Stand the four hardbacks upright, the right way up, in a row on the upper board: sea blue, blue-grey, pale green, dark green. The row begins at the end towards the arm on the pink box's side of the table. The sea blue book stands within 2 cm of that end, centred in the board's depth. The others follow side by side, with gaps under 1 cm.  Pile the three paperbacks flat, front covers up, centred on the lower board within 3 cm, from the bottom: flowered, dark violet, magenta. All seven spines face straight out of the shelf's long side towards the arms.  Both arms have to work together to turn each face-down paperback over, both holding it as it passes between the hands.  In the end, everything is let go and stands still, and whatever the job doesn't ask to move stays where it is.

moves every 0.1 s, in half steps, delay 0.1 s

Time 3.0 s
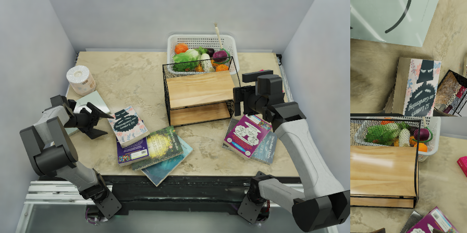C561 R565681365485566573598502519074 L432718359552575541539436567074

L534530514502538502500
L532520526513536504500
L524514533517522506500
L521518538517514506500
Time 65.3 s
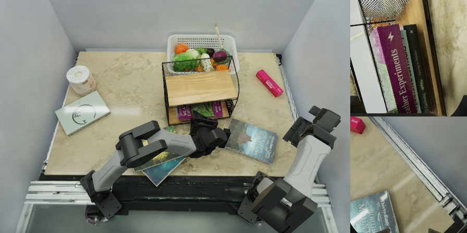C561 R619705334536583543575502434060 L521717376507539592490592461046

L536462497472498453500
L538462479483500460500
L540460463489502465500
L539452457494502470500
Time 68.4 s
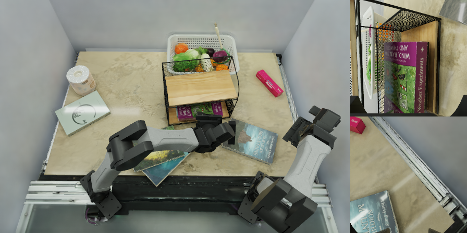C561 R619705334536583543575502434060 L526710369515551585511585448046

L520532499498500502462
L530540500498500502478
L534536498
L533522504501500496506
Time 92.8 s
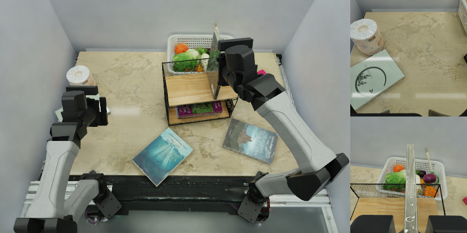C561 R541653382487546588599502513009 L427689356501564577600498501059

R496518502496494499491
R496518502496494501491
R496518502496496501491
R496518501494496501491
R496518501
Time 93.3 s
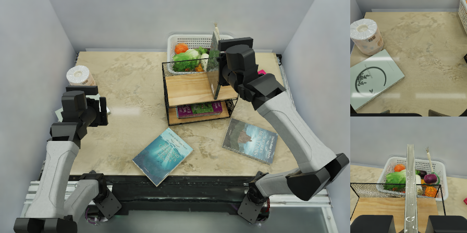C561 R541653382486546588599502515009 L427689356501564577600498501059

R498514500
R500512498
R502506498
R502506500
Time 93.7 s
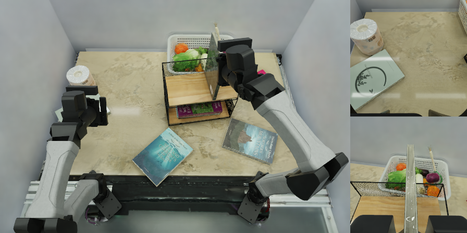C561 R540654382484547587599503516009 L427689356501564577600498501059

R502506500
R502506500
R502506500
R502506500
R502506500
R502506500
R502506500
R502506500
R500506500
R502504500
R500504500
R500504500
R502504500500502498531
R500504500500502498531
R500504500500502498526
R500502498500500500505
hold
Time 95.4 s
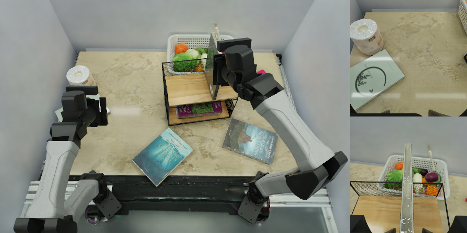C561 R540655383485547587599502515041 L427689356501564576600498501059

R498498496
R498494496
R499496496
R499500494500500500500
R500498484
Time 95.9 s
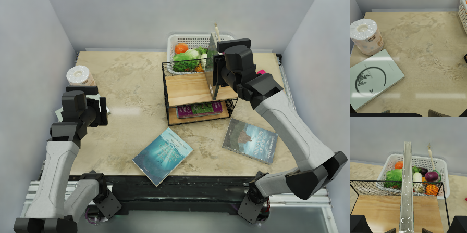C561 R541656383486548586599502515040 L427689356501564576600498501059

R501494476
R505490463
R506482451
R507478443505498505500
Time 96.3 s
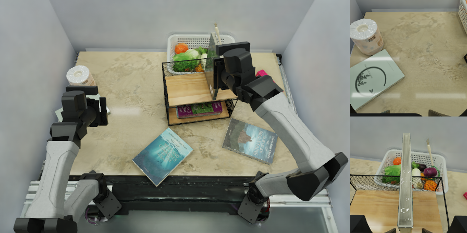C561 R542658380487550585599500514040 L427689356501564576600498501059

R508478438505500505500
R505484457504500503500
R501486476
R501490490
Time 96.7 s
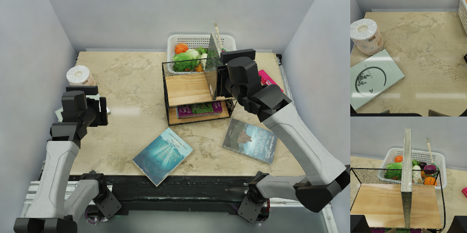C561 R543656372487549586599501515040 L427689356501564576600498501059

R499492492
R497492492
R497492492
R497492494
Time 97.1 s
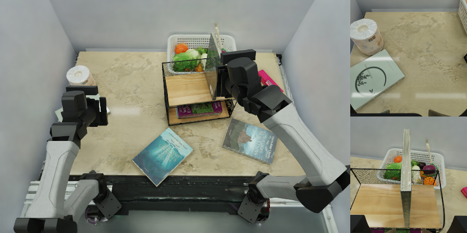C561 R543656371487549586599501515040 L427689356501564576600498501059

R499492496
R500494498
hold
hold
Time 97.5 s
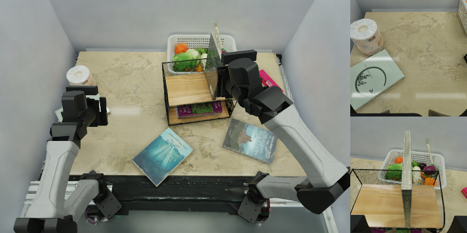C561 R543655371486548586599502515040 L427689356501564576600498501059

hold
R528528498494498497500 L464502537488512520460
R558558497485498494500 L431506575479524541460
R579586490479494493500 L404506605474536552460
R583596487477488493500 L396504614477546553477
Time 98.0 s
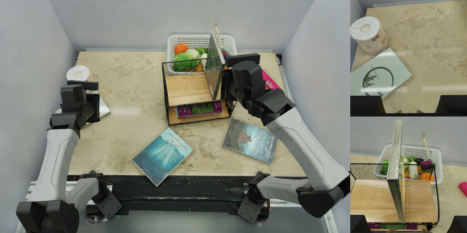C561 R549661370489553584599501512040 L420692361497572569600508496012

R574598478475484495500 L389502613482550551500
R567594475478480499500 L387506613486554548500
R540564481484480502500 L386524605483554542500
R517538488492480503500 L386534599483552538500
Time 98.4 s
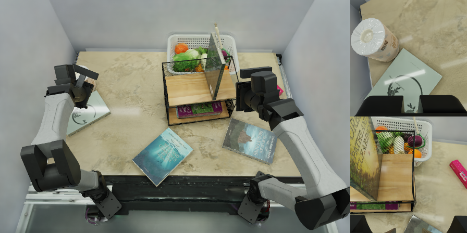C561 R565678366492565576599500511040 L402699377493582556592527472000

R498512496499482504500 L385544593484552534500
R496504501500488502500 L384550587486552530500
R497500504502492502500 L385560577487550526500
R499500506502494502500 L388566573487548524500
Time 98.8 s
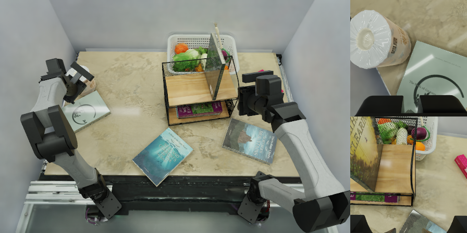C561 R565681364487567573599501516040 L381712389493589545577533446000

R501502506502494500500 L399566563490546519500
R501502506 L406562556492544517500
L437534544498532512500
L464506535503520510500
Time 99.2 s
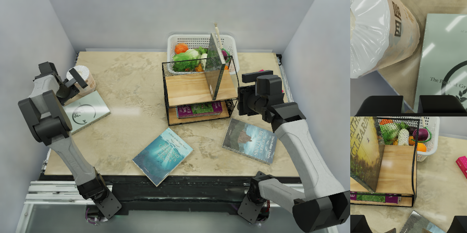C561 R565681364485566574598501518040 L369724394494593538564532430000

L484488532509512505500
L490484532508508503500
L490484530508504503500
L489486528508502503500
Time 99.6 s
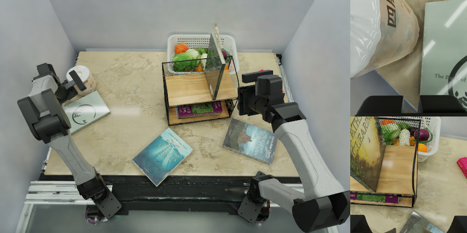C561 R565681365485566574598501519040 L366725395495593537559533426000

L492494519506502501500
L497502508
L500506502
hold
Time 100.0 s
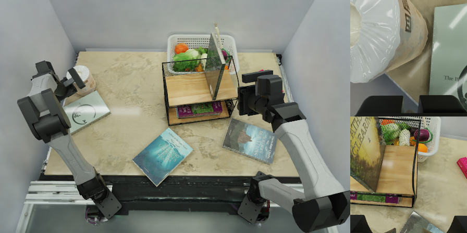C561 R565681365485566574598501519040 L366723398495591540558536427000

hold
hold
hold
R500500500498500500460 L498520498
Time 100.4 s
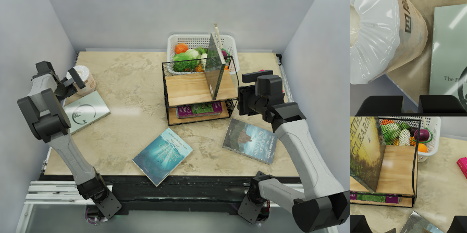C561 R565681365485566574598501519040 L366724398495591541558536427000

R500500500498500500460 L498542498498502500500
R500500500498500500475 L501556490
L507568477492502497500
L514558468489502495500
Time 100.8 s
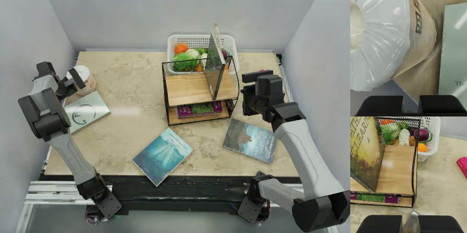C561 R565681365485566573598501519000 L364727401493590544556540428000

L518544465489500495500
L518530465492500497500
R500496500 L518522465494500497500
R498494500 L521516463494500497500
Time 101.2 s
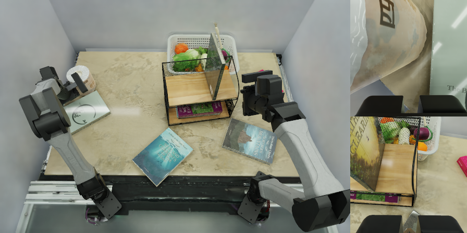C561 R565681364485567573598501519000 L366732398494591541557537426000

R498494502 L522504465
R498494502 L525498460
R498494502 L530498452
R498492502 L536498447
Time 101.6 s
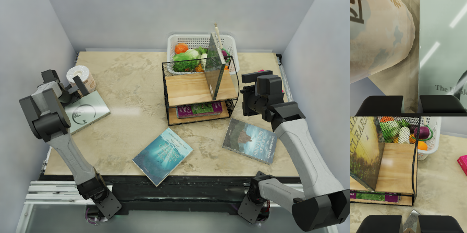C561 R566682364485567572598501519000 L367733396494591541556537426000

R498492502 L539498445
R498492502 L543498438
R500494502 L544500436
L546502438
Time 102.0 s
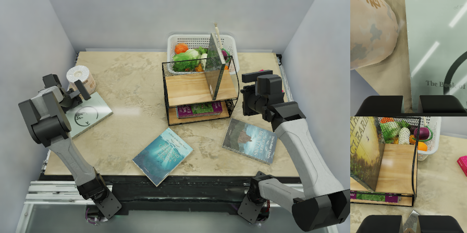C561 R565681365485567573598501519000 L370733390494591542556538426000

L548502437496498497500
L552504437496498497500
L554508437494498497500
L554510437493498495500
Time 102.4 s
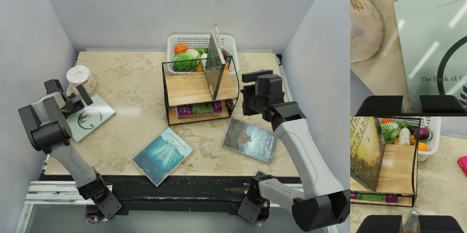C561 R565681365485567573598502519000 L374732383493590543556539427000

L554512435493498495500
L556514432491498495500
L558516432491498493500
R488500498500498502500 L556518432491498493500
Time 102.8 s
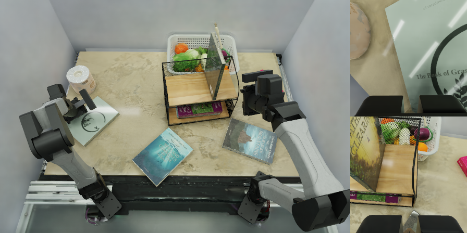C561 R565681365485567573598502519000 L379730377493590543555540427000

R475504495 L556518430491498493500
R431512485495490509500 L557520428491498493500
R394522477492484513500 L557522428491496493500
R369532472490482515500 L557524426489496493500
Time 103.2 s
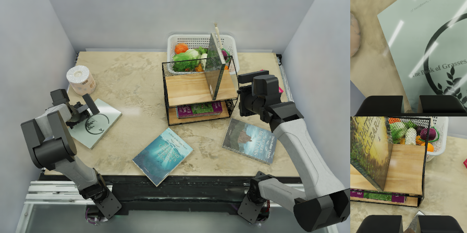C561 R556681363477567570596505527000 L384730371492589544555541427000

R363538471488486514500 L557526424489496491500
R369546470487488512500 L559526424489496491500
R375550472487492510500 L557526424489498491500
R378550475489492509500 L555526426489498491500
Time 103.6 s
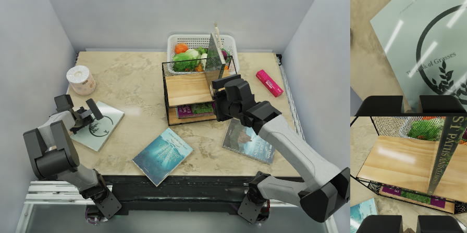C561 R535685359463567564591513539000 L388729365492589544555541427000

R377552471489492509500 L551526429489498491500
R371552472489492509500 L547526440489498491500
R365552473491492509500 L542526446489496491500
R362548477493492511500 L529524462489496491500
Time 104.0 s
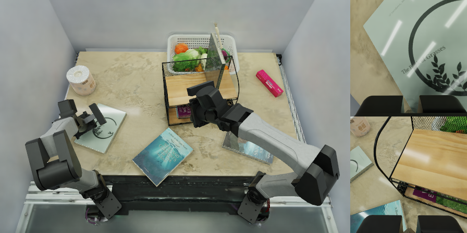C561 R512692355453568557586520548000 L392729360492589544555541427000

R362540479496494515500 L519522473489498493500
R369536482496496517500 L508508487491498493500
R375536482494496515500 L498494500491498493500
R377540485494498515500 L497480508488496485500
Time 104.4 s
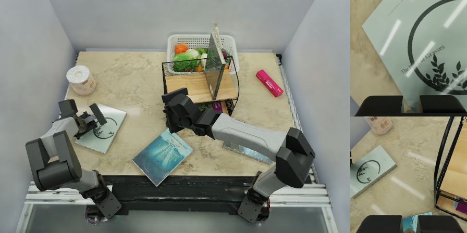C561 R486699352442564551579529554000 L392730359493591541556538426000

R375540488494498517500 L498464516492492481500
R371544488494498519500 L501460520490486469500
R368548491495498521500 L508466515488480457500
R362554493493498525500 L517478510483478446500
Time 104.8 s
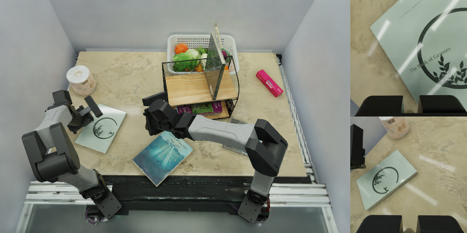C561 R468704352435558549574536556000 L392725361503594533562525425000

R360560496491498525500 L525482509482478440500
R367562501489500528500 L532484514482480436500
R372562504489500528500 L536482516483482434500
R401550500489498524500 L540484517483484434500
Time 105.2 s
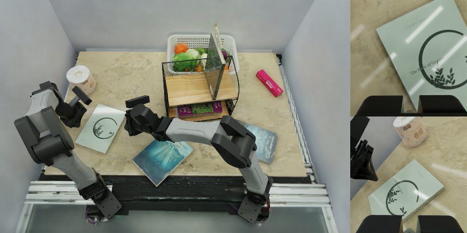C561 R444712356426547548567548556000 L394723362529593521572492431000

R427542495490498517500 L544484517481484434500
R458526487491498511500 L544486517482484442500
R474514483493498507500 L542488515483486448500
R483510480495498505500 L532490510489490465500
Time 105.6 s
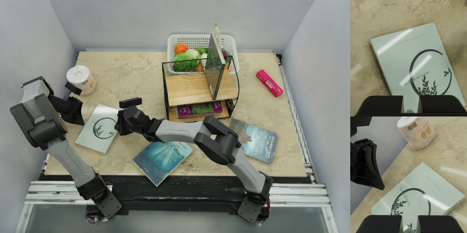C561 R435717359423542548563555555000 L400722363558581512569459440000

R486512482 L517492508497492480500
R488516481 L508490503499494492500
R490518481 L506490497
R492516481 L505492495
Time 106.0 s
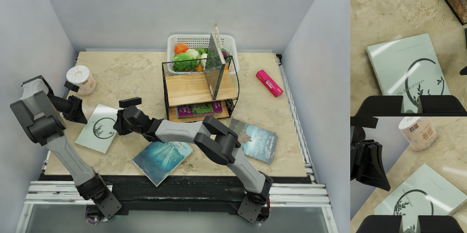C561 R433717359422541547562557554000 L403722365566574512566451443000

R494512487 L505494493
R497504494 L503494494
L501496496
L500496498
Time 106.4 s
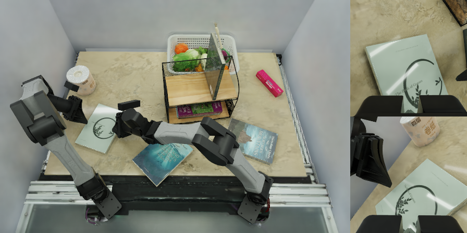C561 R432718356421541546561557554000 L404721364566574512566450444000

hold
hold
hold
hold
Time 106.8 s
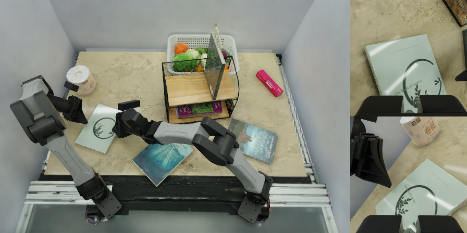C561 R432718356421541546561557554000 L404721364567574512566449445000

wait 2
L500498500502502500540
L500498500502502500540
L498498500502502502540
L498498502502502502538
L498500502502502502520
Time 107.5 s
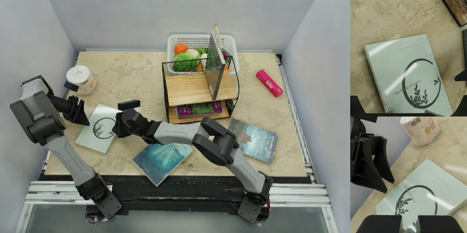C561 R432718356421541546561557554000 L404721364567574512566448446060

L498500502502502502508
hold
hold
hold
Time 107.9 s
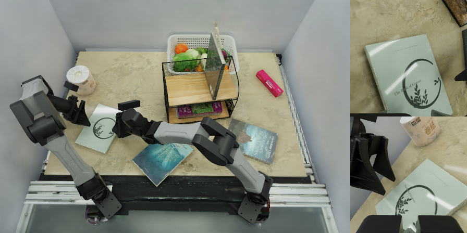C561 R432718356421541546561557554000 L404721364567574512566449445068

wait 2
R500502500
R499510506 L495508505
R497518510 L489516509498500502500
R496530519 L487532512
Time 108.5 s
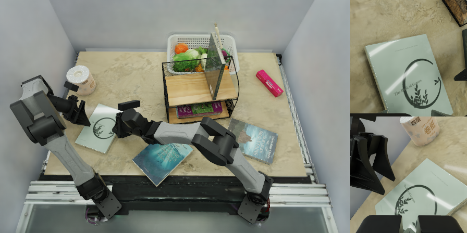C561 R432720356421542546562557554000 L403721365566574512566450445068

R493534527 L487548510
R494528529 L494554499492498497500
R496520533 L497550494490498497500
R497512527502500502500 L501536490490500497500
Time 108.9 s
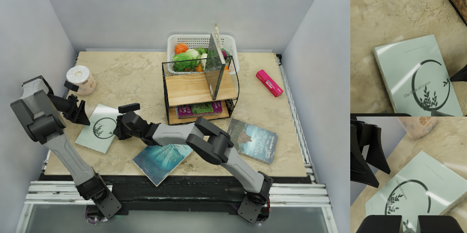C561 R431727358422543545562557554000 L401724367565575514567452443068

R501516520 L504530485489498495500
R515546510499498490500 L506528485489498495500
R531578502495498480500 L508526485489498495500
R552626493492500469500 L514526482489498495500
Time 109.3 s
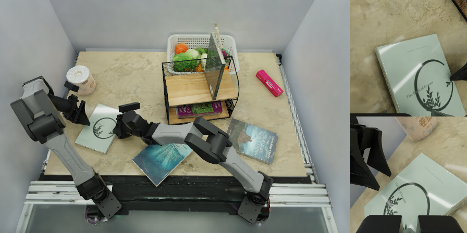C561 R430727359420541545560558554000 L401725368565575514567453443068

R572672483486500455500 L522526479489498495500
R578688480486500451500 L527524476487498494500
R584702477484500450500 L529516478489498495500
R580694478484498452500 L532508482491498493500
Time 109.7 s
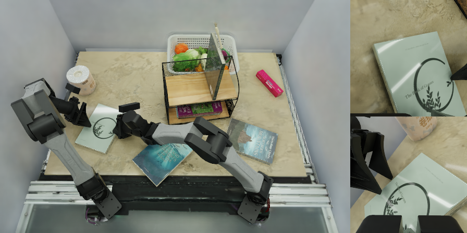C561 R430727359420541545560559554000 L402728366565575513567451445068

R578690478486498453500 L538502483491498489500
R574682478486498455500 L549492486490498485500
R568676479487498457500 L559488486489496479500
R566668480487498459500 L561478486490496481500
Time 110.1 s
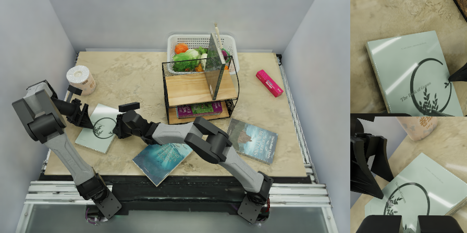C561 R430727359420541544560559554000 L404729365567574512566448446068

R564658480489500461500 L565468486492494481500
R562650480489500463500 L569454485494494485500
R564642482489500465500 L573440485495492489500
R562630482490500467500 L578430482495492493500
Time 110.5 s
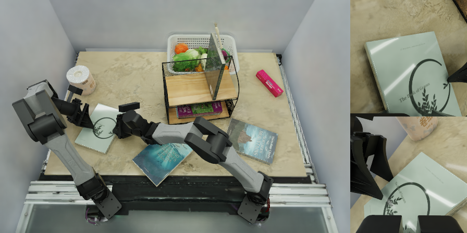C561 R430727359420541544560559554000 L405727364565575512568450446069

R562620482492500469500 L580430480495492493500
R560608484492500473500 L584434475493492493500
R559596486493500477500 L587438473493492493500
R555582489495500478500 L591442470493490493500
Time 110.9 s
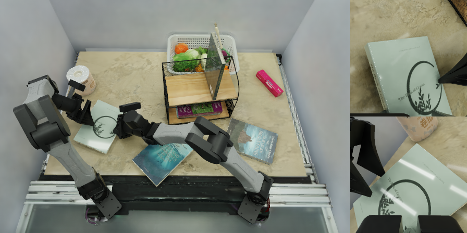C561 R431727359420540544559559555000 L408718364557580516573459445069

R551568491495500480500 L593446468491490493500
R548558494496500482500 L593452468491490493500
R544546496496502486500 L590458466489492495500
R542540501498502488500 L588462465491492495500
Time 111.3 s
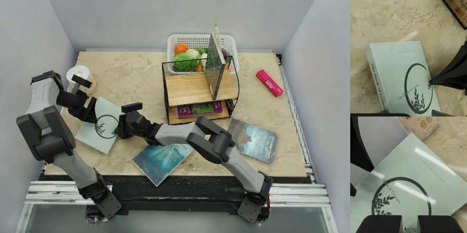C561 R433726358419539544559559555000 L414708362548586520578469446069

R540532501499502490500 L586466465491492495500
R540530501499502490500 L586470463491492495500
R540528501499502490500 L586474463492492497500
R544530500499502490500 L586480461490492497500
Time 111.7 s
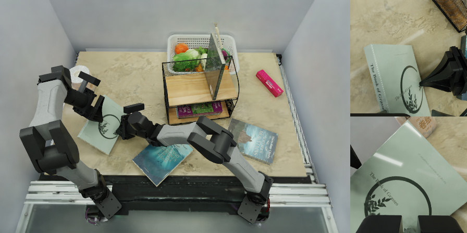C561 R435726358419538544558560555000 L423700359542588522581476446069

R548532498499502490500 L585484459490490497500
R558524495499502490500 L582492459487490496500
R565510490499502490500 L576496460488490498500
R563476492 L568502463488492498500
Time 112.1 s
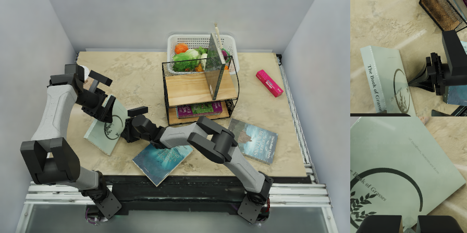C561 R439732356420541544560559554000 L433696356539589523581478446069

R565462492 L562506466490492499500
R558452497 L555510469490492499500
R552446497 L549512470492492501500
R536438501506500503500 L533512476492492501500
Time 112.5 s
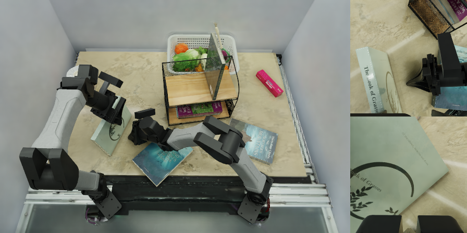C561 R449731353422545544563557553000 L443695353539589522582478447069

R527434503507500505500 L520508481494492501500
R519446504504500503500 L509500489496492501500
R519460504 L507496491498496500500
R519472504 L505482493502496500500
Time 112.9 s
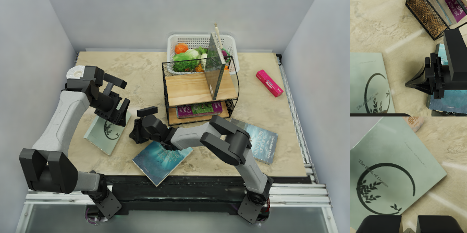C561 R450726353421543545562557554000 L445695352538590522583477450069

R519472504 L503470494504496499500
R538464497509502491500 L489464491513488504500
R557456491516504482500 L477464495520478512500
R582440492525508473500 L459482493525466519500
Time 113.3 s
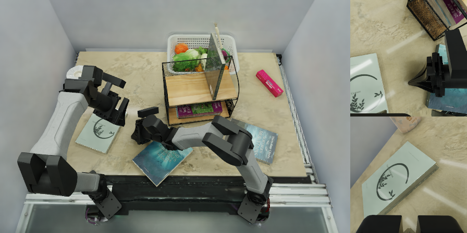C561 R453726351423547544564555554000 L444692351537589526585480451069

R600434491532512466500 L445508495525458525500
R617436501534514463500 L455544496513462521500
R622440507532514464500 L468566504502470516500
R634448521528518464500 L488578514495480509500
